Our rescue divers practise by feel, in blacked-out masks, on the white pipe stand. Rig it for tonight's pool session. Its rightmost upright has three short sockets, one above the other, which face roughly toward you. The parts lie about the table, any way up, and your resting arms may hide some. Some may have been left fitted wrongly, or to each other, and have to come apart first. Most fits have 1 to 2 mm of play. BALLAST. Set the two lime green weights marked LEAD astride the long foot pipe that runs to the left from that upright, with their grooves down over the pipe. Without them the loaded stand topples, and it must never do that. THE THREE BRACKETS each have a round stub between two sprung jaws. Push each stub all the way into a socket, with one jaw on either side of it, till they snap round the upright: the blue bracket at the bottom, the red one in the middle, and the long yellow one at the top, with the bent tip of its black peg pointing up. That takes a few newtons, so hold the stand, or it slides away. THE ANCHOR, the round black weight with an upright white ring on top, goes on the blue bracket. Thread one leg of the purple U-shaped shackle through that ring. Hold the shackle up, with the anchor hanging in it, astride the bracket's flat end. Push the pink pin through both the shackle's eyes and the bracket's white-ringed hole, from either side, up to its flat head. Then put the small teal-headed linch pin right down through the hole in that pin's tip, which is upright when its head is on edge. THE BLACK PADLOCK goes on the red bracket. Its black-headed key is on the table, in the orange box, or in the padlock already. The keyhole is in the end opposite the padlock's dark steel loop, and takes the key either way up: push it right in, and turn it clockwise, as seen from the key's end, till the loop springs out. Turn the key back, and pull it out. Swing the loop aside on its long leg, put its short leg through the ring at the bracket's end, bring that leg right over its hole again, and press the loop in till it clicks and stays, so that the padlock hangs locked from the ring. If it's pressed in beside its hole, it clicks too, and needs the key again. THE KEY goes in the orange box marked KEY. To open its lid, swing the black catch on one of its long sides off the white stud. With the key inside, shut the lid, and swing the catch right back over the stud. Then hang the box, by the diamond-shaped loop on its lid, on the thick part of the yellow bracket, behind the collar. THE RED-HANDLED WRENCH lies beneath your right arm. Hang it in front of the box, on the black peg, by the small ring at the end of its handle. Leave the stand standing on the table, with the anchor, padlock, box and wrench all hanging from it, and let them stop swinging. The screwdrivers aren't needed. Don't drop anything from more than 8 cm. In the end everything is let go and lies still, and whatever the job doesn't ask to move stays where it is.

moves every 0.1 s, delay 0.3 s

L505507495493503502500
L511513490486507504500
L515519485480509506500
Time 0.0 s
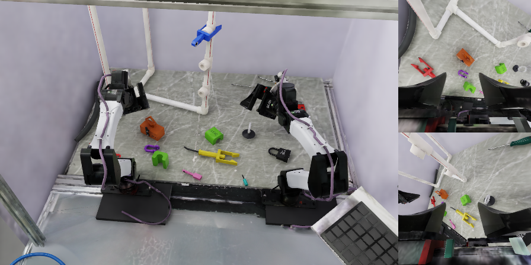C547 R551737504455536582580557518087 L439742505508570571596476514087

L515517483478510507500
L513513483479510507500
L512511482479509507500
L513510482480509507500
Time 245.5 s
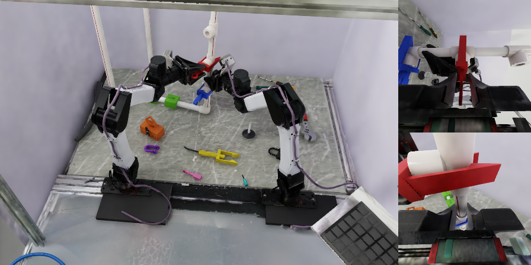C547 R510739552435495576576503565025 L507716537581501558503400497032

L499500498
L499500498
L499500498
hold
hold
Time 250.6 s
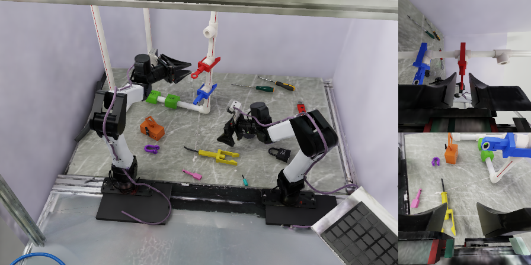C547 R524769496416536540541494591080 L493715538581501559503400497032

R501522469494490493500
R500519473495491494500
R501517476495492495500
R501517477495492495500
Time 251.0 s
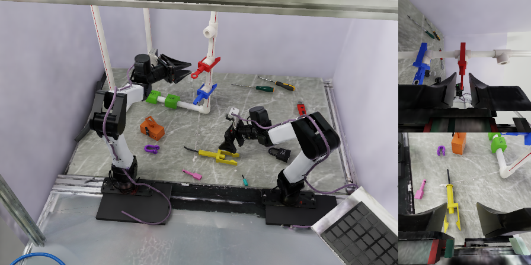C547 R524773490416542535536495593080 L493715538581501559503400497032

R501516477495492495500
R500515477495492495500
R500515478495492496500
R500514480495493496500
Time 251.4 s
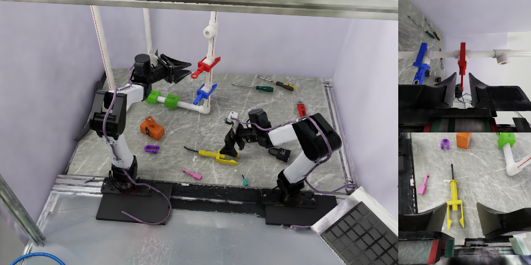C547 R525775488416545532533495594080 L493715538581501559503400497032

R500512483495494497500
R499511484496495498500
R499510485496495498500
R499509485496495498500
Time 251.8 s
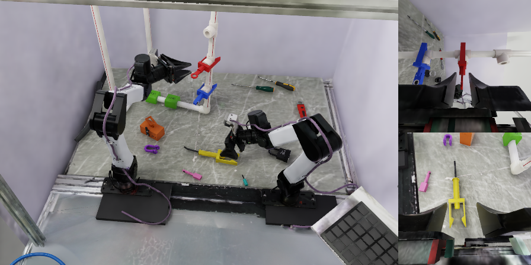C547 R525777486417547530531495595080 L493715538581501559503400497032

R499506489497496498500
R500505492498497499500
R500503495
R500502498
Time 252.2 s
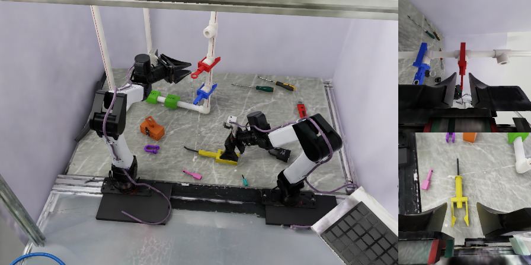C547 R525778483416548526529497596080 L493715538581501559503400497032

hold
hold
hold
R496508502
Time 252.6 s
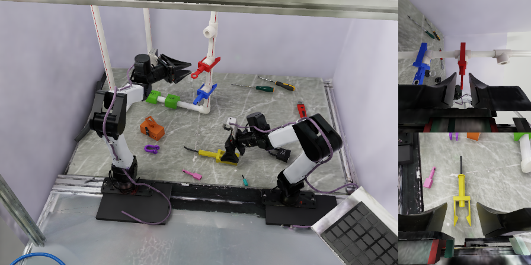C547 R525779482416549525527498596080 L493715538581501559503400497032

R492514503
R490517503
R490514506
R491507511502503502500
R491504514503504502500
R494503513503504502500
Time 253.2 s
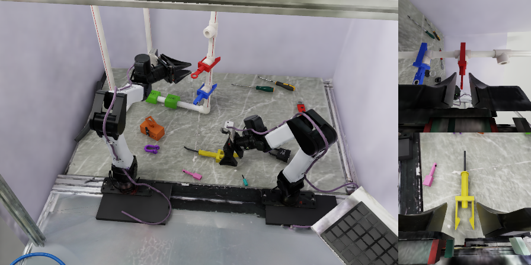C547 R523785480416551520523500597080 L493715538581501559503400497032

R494502512503504501500
R494502512503504501500
R494504511502504501500
R494506511502505501500
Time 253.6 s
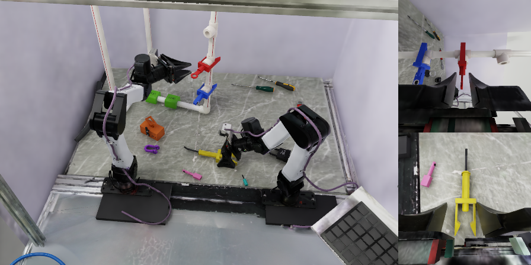C547 R521787481416550520523500597080 L493715538581501559503400497032

R496503511502505501500
R497500511503505501500
R500500510502505500500
R500500509501505500500
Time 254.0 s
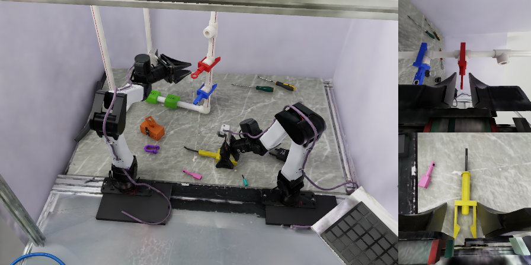C547 R519789481415549520522499598080 L493715538581501559503400497032

R501501508501505499500
R501501508501505499500
R501501507501504499500
R500500505
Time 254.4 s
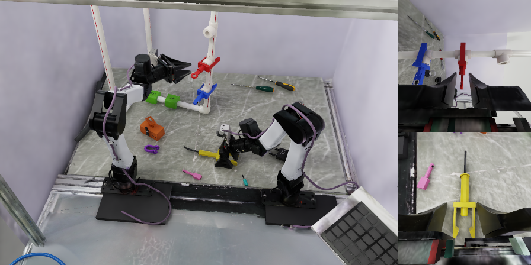C547 R519788482415549521523499597080 L493715538581501559503400497032

R500500503
R500500502
hold
hold
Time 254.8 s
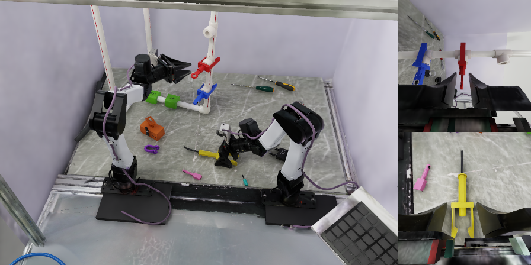C547 R519789483416549524526498596080 L493715538581501559503400497032

R500500501500500500460
R500501501500500500460
R500501500500499500460
R500500500500499500460
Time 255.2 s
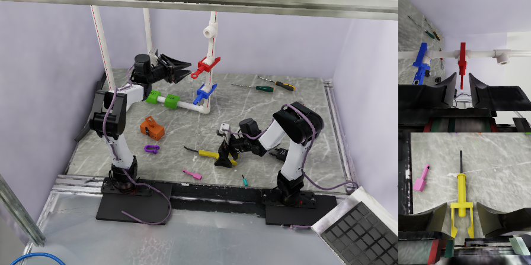C547 R519789483416549524527498596070 L493715538581501559503400497032

R500500499500499500460
R500500499500499500460
hold
hold
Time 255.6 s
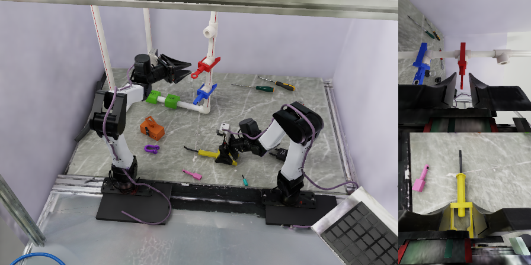C547 R519789484416549525527498596052 L493715538581501559503400497032

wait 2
R500490499 L490496490500501502518
R500479500 L480492480500502503518
R500471499500499500490 L472489472500503504513
R498457503504496502490 L475492464501507507500
R495448507509493503490 L484501460501511510500
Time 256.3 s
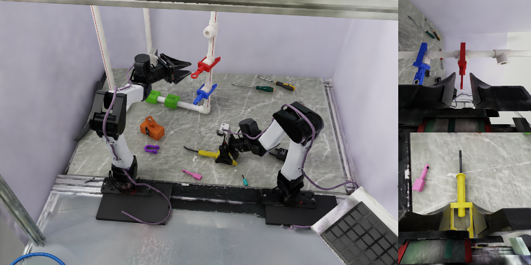C547 R519788483417550524527498596052 L491714538580501559503400498049

R495451507509492503490 L493511464498513511500
R494451505510489504490 L500517465498515512500
R495451504511487503490 L505517465499517513500
R495454503511487504490 L507512468501516512500
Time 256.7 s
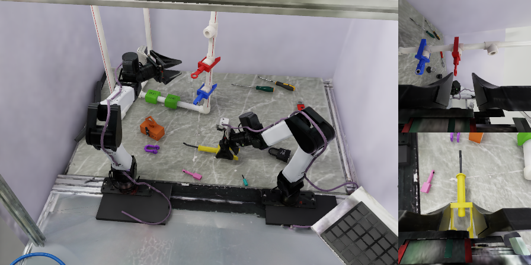C547 R518777484416548523522492597052 L483708528582503557509401493050

R494448503513485504490 L510506468504518511500
R493446503515484505490 L513503468506519511500
R494449502514485505490 L514502470506519510500
R494446502515484505490 L516504469506520509500
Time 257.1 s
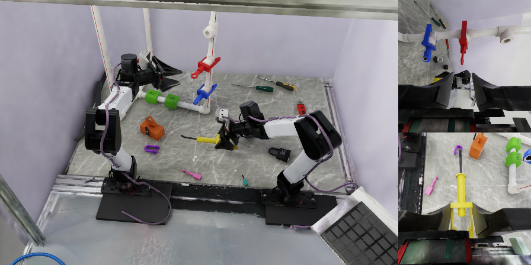C547 R517766487413546519512483598052 L484714521587513547519402494050

R494445500515483505490 L516505469505521509500
R494448500513484505490 L515506472504520508500
R494446500514484505490 L516506473504520507500
R495449499513484505490 L516509473504521507500
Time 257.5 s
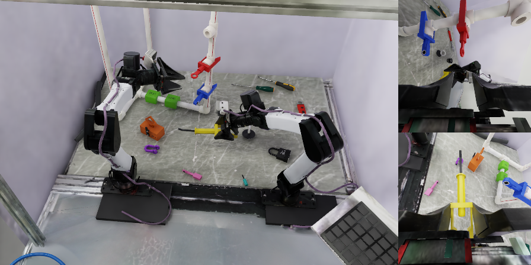C547 R515753489410543512499471596052 L488715514592520535526405485050

R496454498512485504490 L515508474504520506500
R495454499512484504490 L515507474504521506500
R496456498511484503490 L514506474504521505500
R496457498511484503490 L514505474504520504500
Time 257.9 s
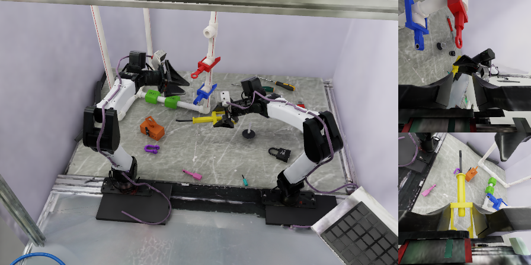C547 R513738492408538506488457589052 L492717507594526521530408476050

R498469496507488503490 L515505472504522503500
R500483492503492503490 L514504472504521503500
R501493490499495502490 L513502474504521502500
R501494493499497502490 L509500479502516501500
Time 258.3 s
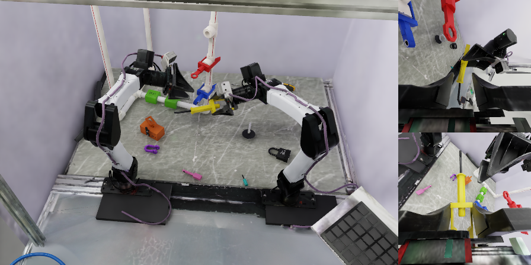C547 R511726494407537500478446581052 L496720502595531508532411467050

R500493494499497503490 L507500481501514500500
R500492495499497503490 L506499482500513499500
R500492496499498503490 L507498483500513499500
R500493498 L508497483500513499500
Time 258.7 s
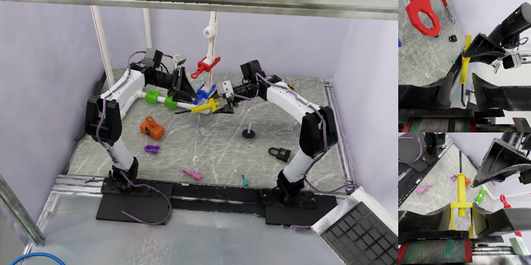C547 R511726493407538497475446580052 L499721497594535497531414459050

R500493499 L508497484500513499500
R500494500 L508497483500513499500
R500496500 L507497485499511499500
R500498500 L505496487498509498500
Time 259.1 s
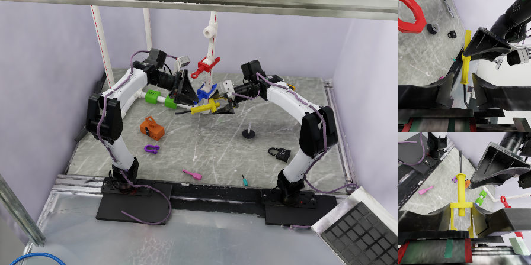C547 R511725492407536495475446581052 L501722494593537491529416454050

L503495490498507498500
L502494492498506497500
L503494493497505497500
L503494493497505497500
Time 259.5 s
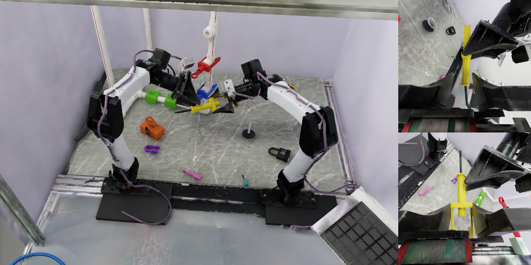C547 R511724492406535494475446580052 L502723492591538486528417452050

L503495493497505498500
L502496494498504498500
L500497496
L499499498
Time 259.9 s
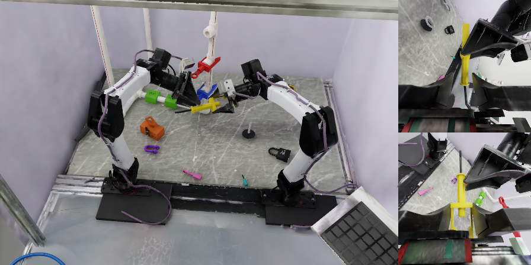C547 R511724492406535494475446581052 L503722491591537483525416452050

hold
hold
hold
hold
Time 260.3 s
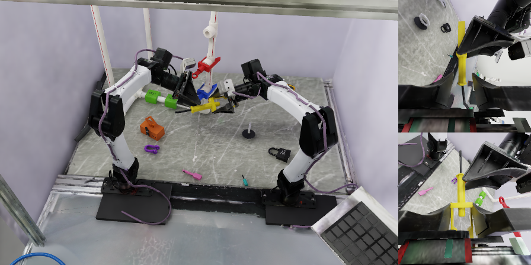C547 R511724492406535494475447581052 L503722490592535480522415452050

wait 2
L507504500
L513506499500498500500
L513507499
L513510500499497501500
L510509502500496501500
L510508502501496501500
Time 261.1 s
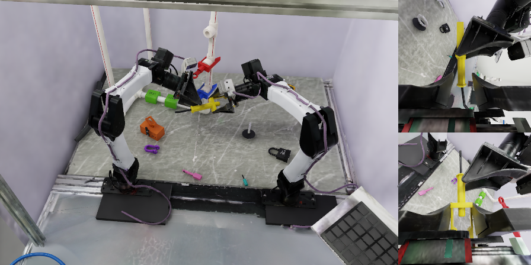C547 R511724492406535495475446581052 L505722489592534479520415452050

L508508502501496501500
L507508502501496502500
L507507503501495502500
L508508502501495502500
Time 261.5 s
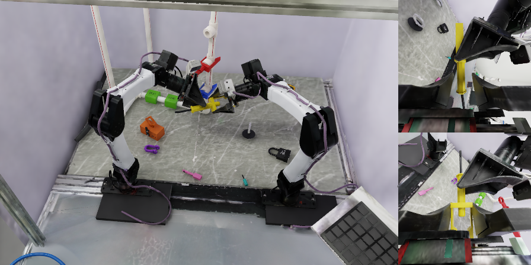C547 R511724492406535495475446581052 L509723488592533478520414453050

L508509502501496502500
L505508502501496502500
L502506504501496502500
L500506504501495502500
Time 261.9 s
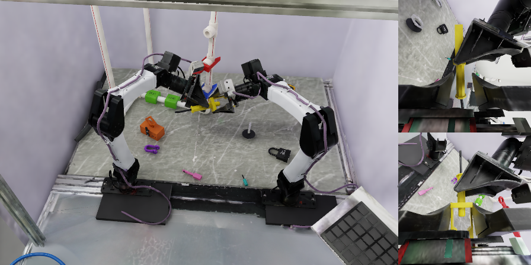C547 R511724492407535495475446581052 L511724488592533478520414453050

L500507504501496502500
L500507503501496502500
L499507503501496502500
L499505502500496502500
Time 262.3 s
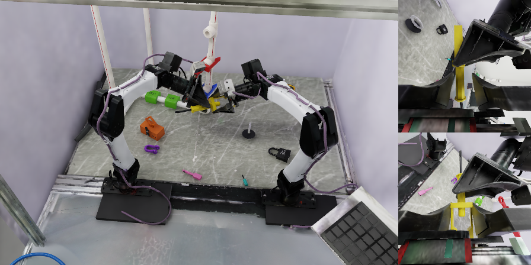C547 R511724492406535495475446581052 L512724488592533479520414452050

hold
L500498501
hold
hold
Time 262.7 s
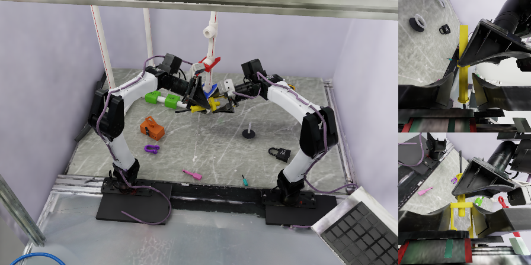C547 R511724492406535495475446581052 L511726488592535482523415453050

hold
hold
L500501499500501500460
L500501499500501500460
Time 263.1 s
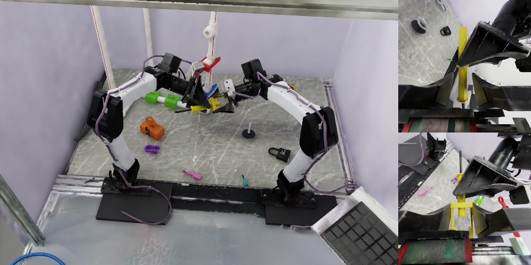C547 R511724492406535495476446581052 L511725489592535483523415453050

L500501499500501500462
L500501499500501500482
L500501499500501500482
L500501499500501500482
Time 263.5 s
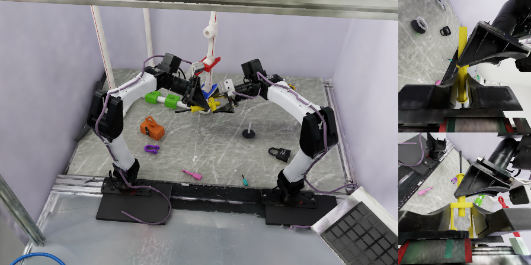C547 R511724492406535495476446581052 L512725489592535483523415453020

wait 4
R500500500500500500514
R500500500500500500510
R500500500500500500509
hold
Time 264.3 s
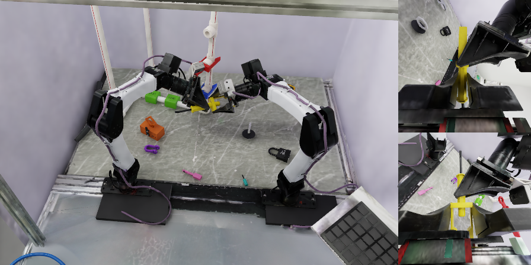C547 R511724492406535495476446581052 L512725489592535483523415453020

hold
hold
hold
hold
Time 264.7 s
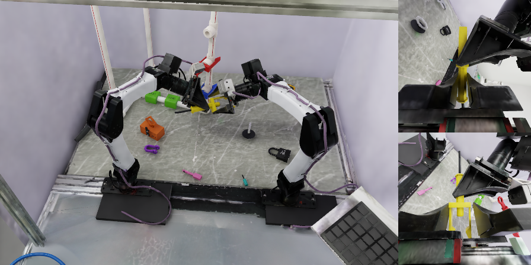C547 R511724492406535495476445580061 L512726488592535482523415452020

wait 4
R515496500 L491492505496494498490
R529490501 L482486510493488496490
R528489500 L482486510494488495490
R525484505498502500500 L478476513495484493490
R520483509496505499500 L479467513495484491490
R512481522493511499500 L478462517494482490490
R505483534491516499500 L478460520493480490490
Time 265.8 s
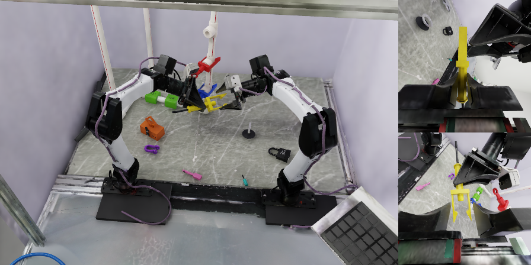C547 R520721496407536501479445581061 L507725491594533489527412462020

R498496529489514498500 L485467515495485492490
R496500535488518499500 L487464515494485491490
R496497539490521500500 L488460518494485491490
R496495535492519501500 L488463517495486492490
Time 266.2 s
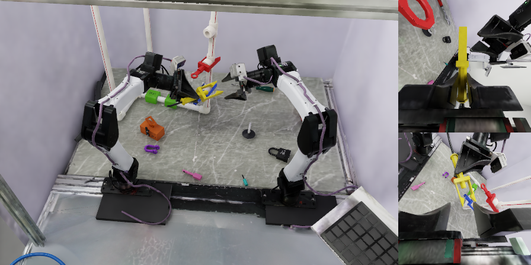C547 R523712503407535510489446584061 L501716497596526504526407474020

R494492537494518503500 L489457518497486491490
R493493536494519505500 L490448518498486490490
R493494536494518505500 L490443519500485490490
R492493536495518507500 L489436520501485489490
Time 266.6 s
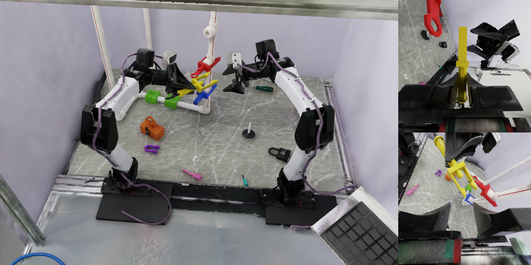C547 R523710511410536523503453588061 L498710501597522513523404487020

R493492537495519508500 L489435520501484489490
R493491536496518509500 L490438520501485489490
R492490537496519511500 L493438523501485489490
R491490538496520513500 L495441526501485489490
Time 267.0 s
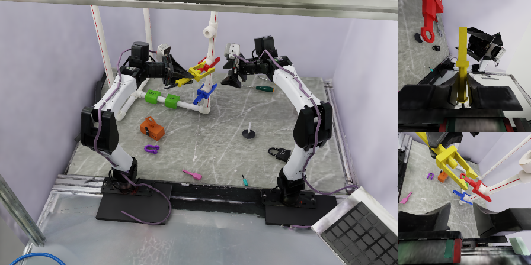C547 R523708519413534535520459589061 L496698505597515521516401495020

R492491533497517512500 L496451524501487491490
R492492533497517514500 L501466527502489493490
R493495533496518516500 L505478527502491496490
R493499528497515514500 L504483524504492497490
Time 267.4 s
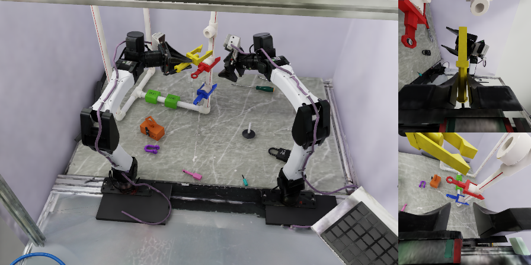C547 R522705527416527548538465586061 L496684509596507528507400499020

R493504527496514515500 L502483517505493498490
R494505526496514516500 L500481509507494498490
R494505525496513515500 L499479505508495498490
R495505523496513516500 L499480505508495498490
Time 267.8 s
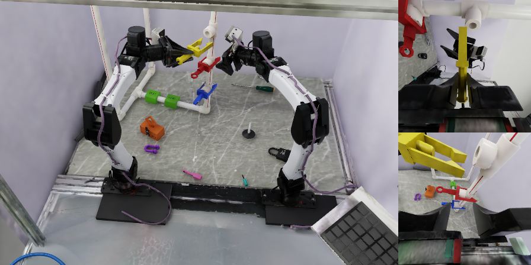C547 R521701533420518558553473581061 L497684515595507531506400504020

R495504521497512516500 L499481505507495498490
R496505519497511517500 L499484505506495498490
R496505516498509513500 L499489503504497498490
R496504516498509514500 L499494502502498499490
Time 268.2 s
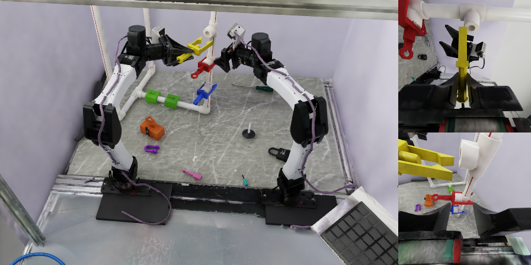C547 R521701537425509566564484575061 L497682516594506533505400502020

R496504516498510516500 L499497500
R496507516498510517500
R497509514498508513500
R497507512499506508500
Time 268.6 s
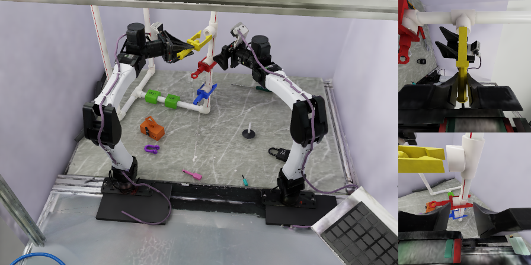C547 R521699540429501571571494571061 L497679517593503536504400498020

R498506509500504505500
R497506507500503503500
R497508506500503502500 L500500498
R497510506500503501500
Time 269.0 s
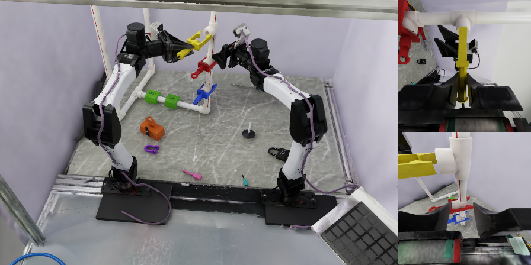C547 R520700542433496574574502567061 L497679517593503536504400498020

R497511505
R498509504
R500504502
hold
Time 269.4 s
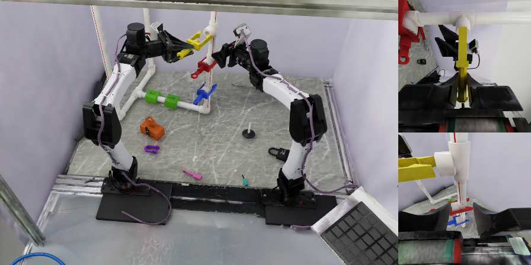C547 R520701542434495575575502566061 L497679517593503536504400498020

R500498499
hold
hold
hold
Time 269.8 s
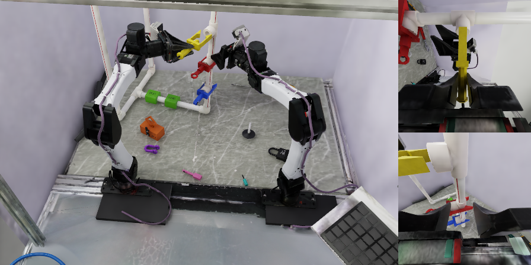C547 R520702543435495576576503565061 L497679517593503536504400498020

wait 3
R494499505500499500490
R489498511500499500490
R485498515500499500492
R488495514
R491490512
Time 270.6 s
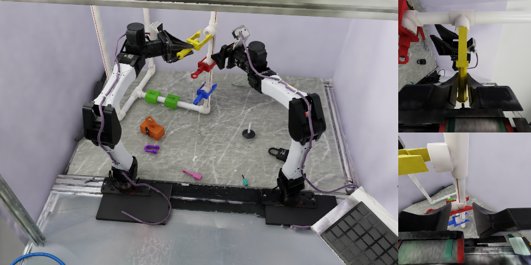C547 R519703544435496576576503565051 L497678517593503536504400498020

R494487510
R493485511502501501500
R492489511
R493492511
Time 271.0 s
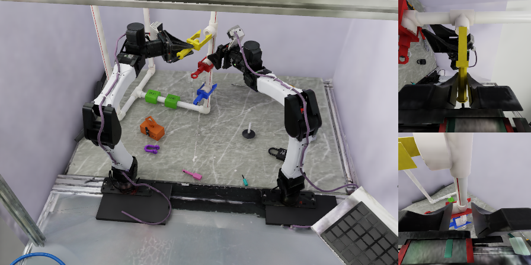C547 R515704547434497575575503566050 L497678517593503536504400498020

R493494511
R494494511
R496494509
R498494506
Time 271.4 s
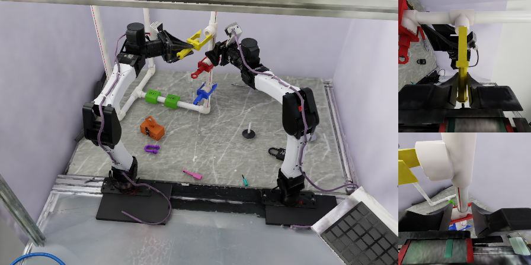C547 R513703549434496575575503566050 L497678517593503536504400498020

R500494505
R500493504
R499493504
R500493504
